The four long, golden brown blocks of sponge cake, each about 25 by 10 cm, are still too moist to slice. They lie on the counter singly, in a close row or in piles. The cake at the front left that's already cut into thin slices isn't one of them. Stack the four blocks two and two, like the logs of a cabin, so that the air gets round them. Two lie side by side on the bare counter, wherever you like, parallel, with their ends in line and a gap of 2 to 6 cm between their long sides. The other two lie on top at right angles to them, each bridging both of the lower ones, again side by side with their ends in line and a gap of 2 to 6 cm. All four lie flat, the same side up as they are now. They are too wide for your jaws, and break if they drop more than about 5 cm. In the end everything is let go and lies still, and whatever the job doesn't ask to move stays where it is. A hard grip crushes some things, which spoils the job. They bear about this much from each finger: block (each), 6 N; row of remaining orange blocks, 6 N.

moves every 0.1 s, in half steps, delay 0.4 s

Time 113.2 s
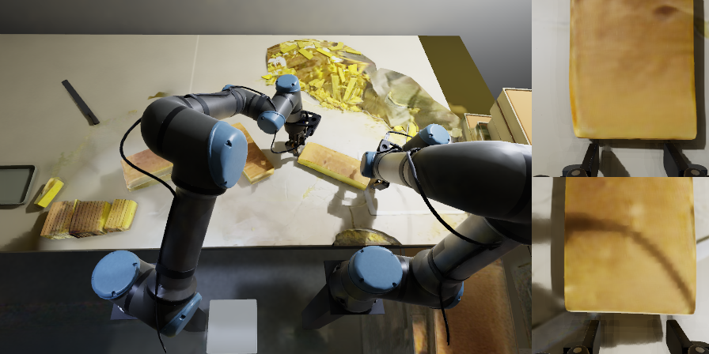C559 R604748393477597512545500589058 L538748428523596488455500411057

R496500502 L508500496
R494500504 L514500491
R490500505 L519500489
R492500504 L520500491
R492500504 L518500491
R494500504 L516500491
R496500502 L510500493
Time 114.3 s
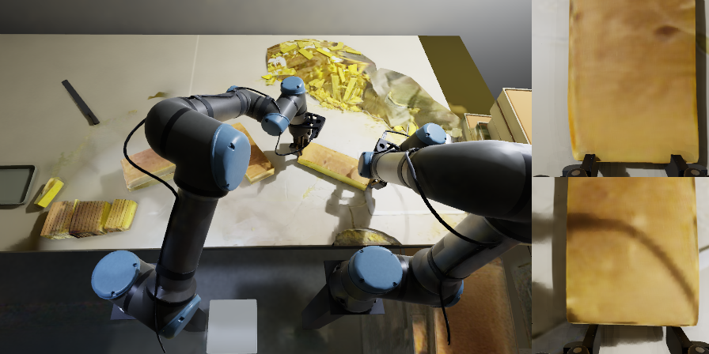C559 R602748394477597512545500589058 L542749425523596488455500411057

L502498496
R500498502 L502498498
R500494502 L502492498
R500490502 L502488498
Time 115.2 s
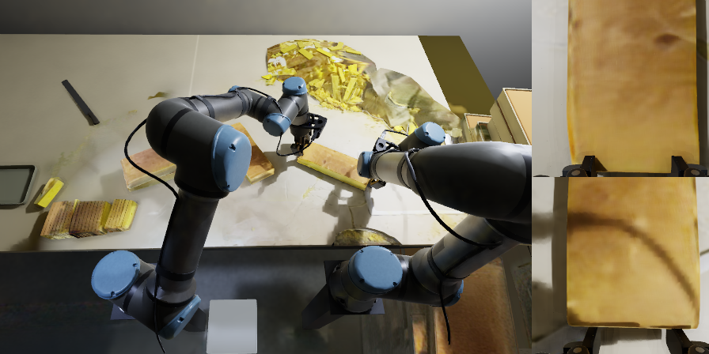C559 R601747394477597511545500589058 L542748425523596487455499411057

L502494502
L502494500
L500496500
hold
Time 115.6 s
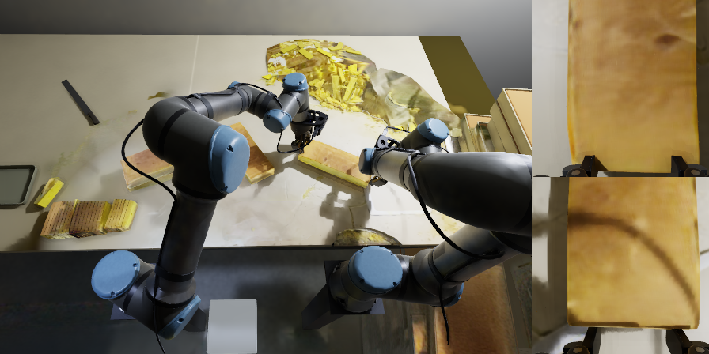C559 R601743394477597511545500589058 L543744425523596487455499411057

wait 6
R490500503500504500500 L492500508500504500500
R478500503500506500500 L483500517500508500500
R468500506500508500500 L477500523500510500500
R468500504500508500500 L475504523500508500500
R468500506500508500500 L475504523500506502500
R468500506500508500500 L475504523500508502500
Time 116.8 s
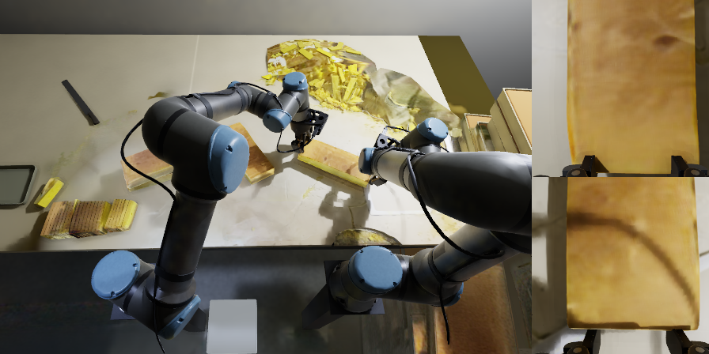C559 R600743395477597512547500588058 L541743426523596488453500412057

R468498506500508500500 L475504523500508502500
R468498506500508500500 L475506523498508500500
R468498506500508500500 L475506523498506500500
R468500506500508500500 L477506523498508500500
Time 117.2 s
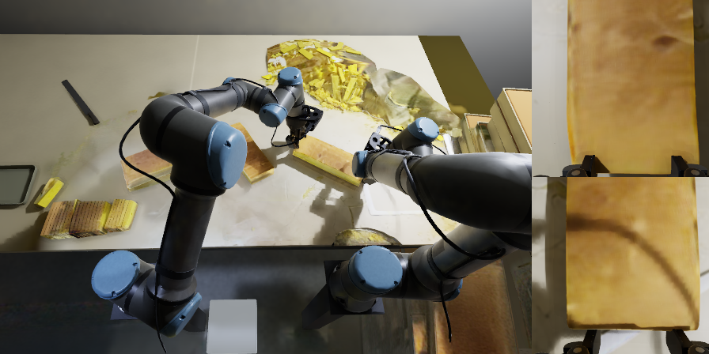C559 R594743396478597513551500586058 L537743430522597487449500414057

R468500506500508500500 L477506521500508500500
R468500506502508500500 L477506521500508500500
R476500503 L481506515
R476500503502506500500 L481504517498506500500
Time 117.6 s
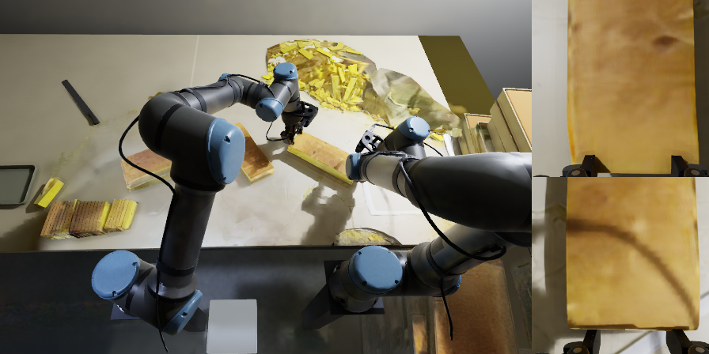C559 R588743398478597514556501583058 L533743434522597486444500417057

R474498505500506500500 L479504517498506500500
R468498508500508500500 L477504521498508500500
R468498506500508500500 L477506519500506502500
R468500506500508500500 L477506521500508502500
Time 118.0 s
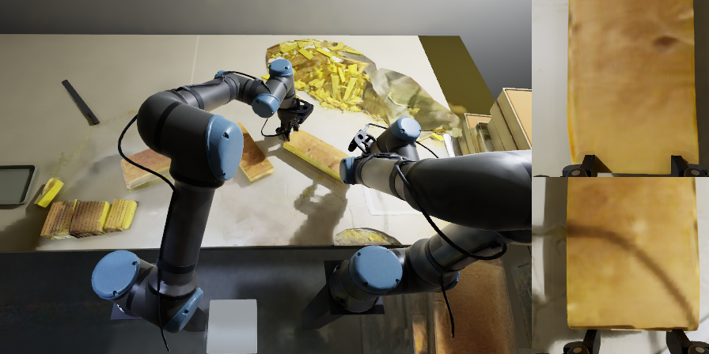C559 R583744398479597515559500581058 L530743437521597485441501419057

R468500506500508500500 L477506521500508500500
R478500505 L483506517498506500500
R478500505500506500500 L483506515498504500500
R476500505500506498500 L481506517498506500500
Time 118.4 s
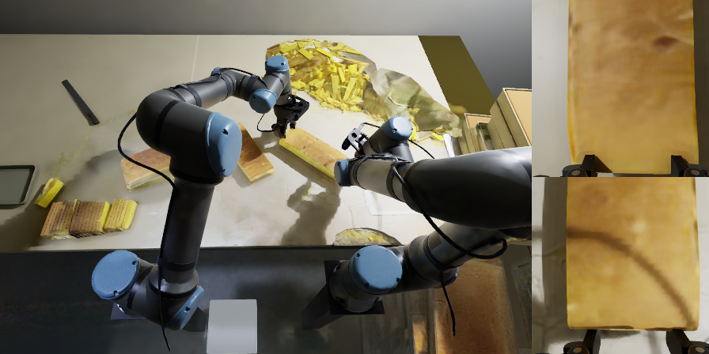C559 R577743400480597516563500578058 L526743441520597484437500422057

R468500508500508498500 L477506519498508500500
R468500508500508500500 L477506519498508500500
R468500508500508500500 L477506519500506502500
R468500508500508500500 L477506519500508502500
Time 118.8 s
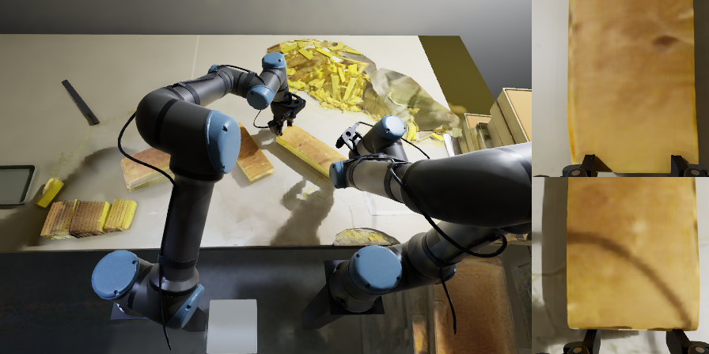C559 R572743401480597517566501575058 L523743444520597483434500425057

R478500505 L483506515
R478500505502506500500 L483506515498506500500
R474500507 L481506515498504500500
R468500508502508500500 L477506519498506500500
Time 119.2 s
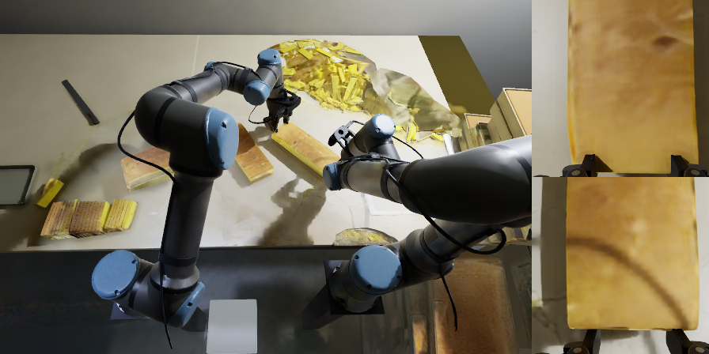C559 R566743402481597517570500572058 L519743448519597483431500428057

R470500508500508500500 L479506519498508500500
R469498510500508500500 L479506521498508500500
R469500510500506500500 L477506519500508500500
R472500508500506500500 L479506517
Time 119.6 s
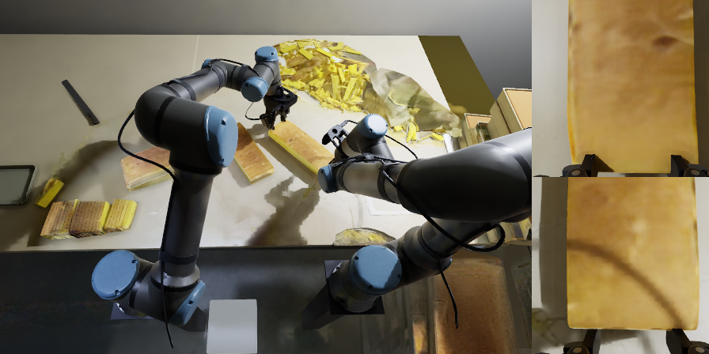C559 R562744403482597518572500570058 L516743451518597482428500431057

R474500507500508500500 L481506515500506502500
R472498510500508500500 L481504517498506502500
R469498510500508500500 L477506517498508502500
R469498510502506500500 L477506517498508500500
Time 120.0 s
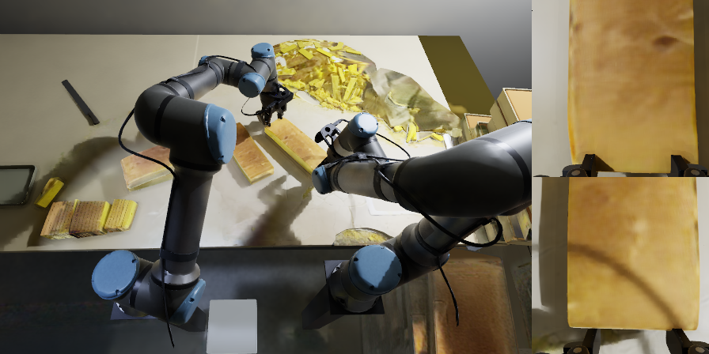C559 R556743404483597519575500566058 L513743454518597481425501434057

R469500510502506498500 L477506519498508500500
R471500512502506498500 L479506519498506500500
R474500509500506500500 L481506517498506500500
R474500507500508500500 L481506513500506500500
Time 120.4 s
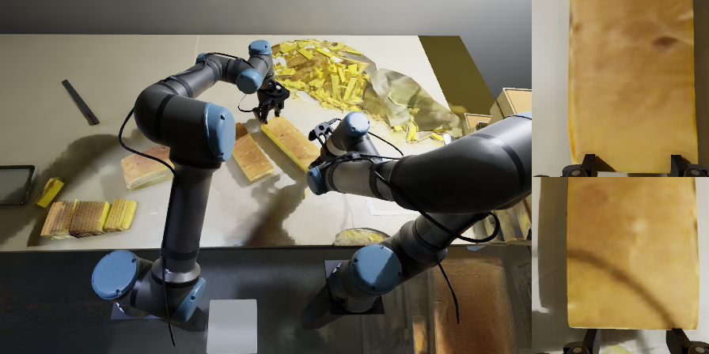C559 R550743406483597520578501562058 L510743458516597480422500438057

R472498510500508500500 L479506515500506500500
R469498510500508500500 L477506517500506502500
R471498510500506500500 L479506517498506502500
R472500508500506500500 L481506515498506502500
